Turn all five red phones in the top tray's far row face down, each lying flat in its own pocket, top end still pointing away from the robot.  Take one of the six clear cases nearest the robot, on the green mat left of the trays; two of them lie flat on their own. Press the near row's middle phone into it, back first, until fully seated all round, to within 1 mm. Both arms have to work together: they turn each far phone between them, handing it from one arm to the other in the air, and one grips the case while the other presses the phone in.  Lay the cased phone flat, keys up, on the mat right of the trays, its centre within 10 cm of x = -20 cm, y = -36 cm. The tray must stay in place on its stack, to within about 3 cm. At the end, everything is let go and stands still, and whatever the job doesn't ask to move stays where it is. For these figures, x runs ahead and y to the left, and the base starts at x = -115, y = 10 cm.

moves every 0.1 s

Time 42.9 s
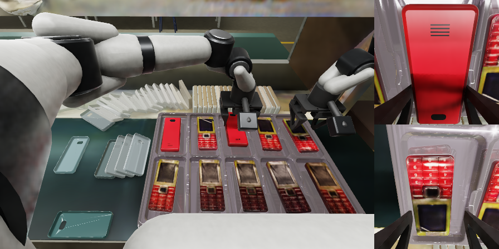C546 R584598346500600500400500498059e615527277 L536600351500600500400500503055e459529310

hold
hold
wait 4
R500503500
R501506499
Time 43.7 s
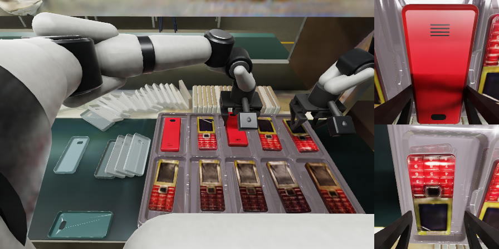C546 R584598346500600501400500498059e615527277 L536600351500600500400500503055e459529310

R501510498500499500500
R500515498
R498512499 Le504492499
R498508500 Le504491499
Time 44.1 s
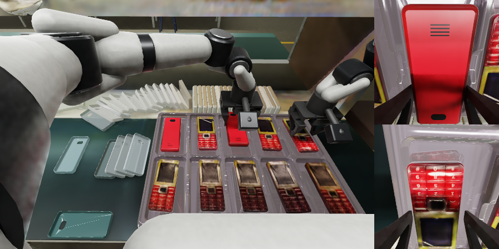C546 R585604345501600500400501498059e616530277 L536600351500600500400500502055e460528310

R498502501 L499498501
R497500500
R497498501500499501519
R498498501500499501519
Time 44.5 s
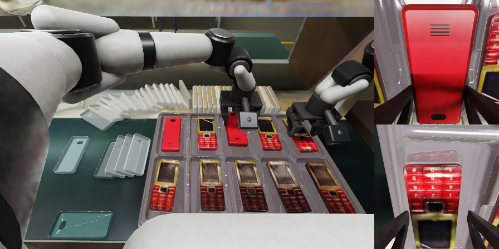C546 R584605345500600500400500497071e616530277 L536600351500600500400500502055e460527310

R498499500500499500511
hold
hold
hold
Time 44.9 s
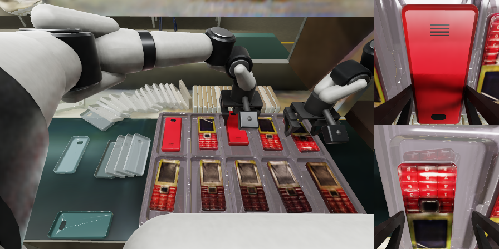C546 R584605345499600500400499497077e616531277 L536599351500600500400500502055e460527309

R500501500 L500504500
R500503500 L500507500
R500506499 L500514499
R500509499 L501518499
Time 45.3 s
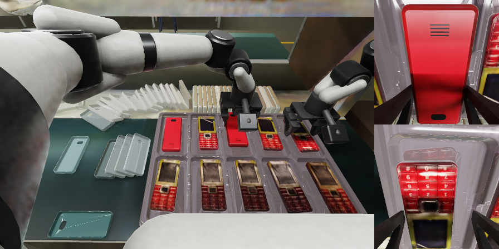C546 R584605345500600500400500497077e616531277 L536602351500600500400500503055e460527310

R499510498 L500518499
R497509498 L500514499
R498505499500500500468 L501507500500499500514
R499503499500500500468 L501503500500499500514
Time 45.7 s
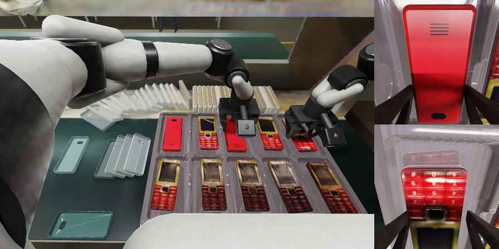C546 R584608345501600500400501497060e616533277 L536606351501600500400501502062e461530310

R497502499500500501481 L500501500500500500510
R497501500500500501490
R497500500500500501490 L499502500
R498500500500500500490 L499502500
R498494500 L499496500
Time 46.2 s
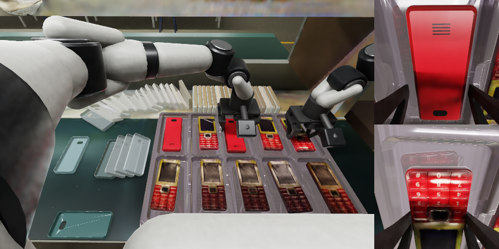C546 R584608345500600500400500497055e616532277 L537606350501600500400501502066e460530310

R498487500 L499488500
R495475500500500504490 L498476499501499495500
R494466500501500506490 L496466498502498490500
R489467497500500512490 L493465498503496482500
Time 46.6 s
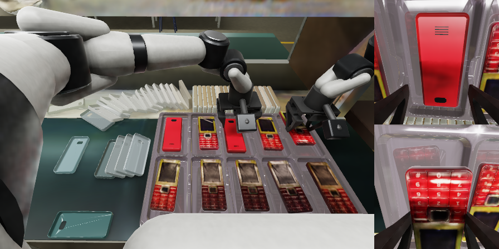C546 R580599345492600500400492497055e616529276 L537598349511599501401511501066e454527307

R484472496500500517490 L490471497504495476500
R476481495500500523490 L486480495504494470506
R473488493499501526490 L484485496505493466506
R468493488498500529490e506510492 L480491494505492463500
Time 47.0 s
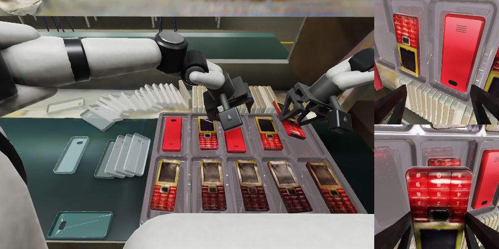C546 R568591344457590501410457498055e618530273 L534587347555583510417555498071e435527296

R466493488498500532490 L480491491505492461500
R464489491499500533490 L481489490504492460500
R464490491499501534490 L482489491504492461500
R463492489498501534490 L484490491504493465500
